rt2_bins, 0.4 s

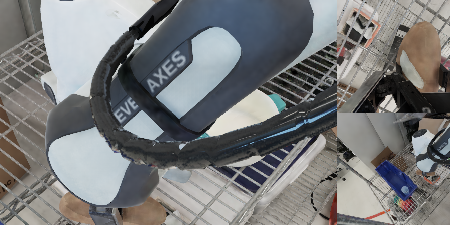R 643 102 30, -1 -1 -100, -58 82 0, 50. Camera 341 336 606, 46 -51 -72, -74 -67 0

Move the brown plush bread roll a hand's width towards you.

0 125 127 120 128 128 128 225
